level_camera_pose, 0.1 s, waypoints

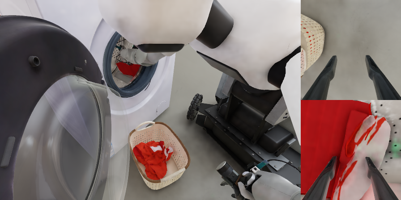R -78 340 878, 28 37 89, 49 -85 20, 41. L 267 543 195, -10 95 29, 69 28 -67, 41. Camera 738, 0 62 78, 100 0 0
R480585469528537589549415520041 L567636299490595529569528433041

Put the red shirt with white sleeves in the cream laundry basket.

R481586471528537589548415520041 L567636299490595529568527432041
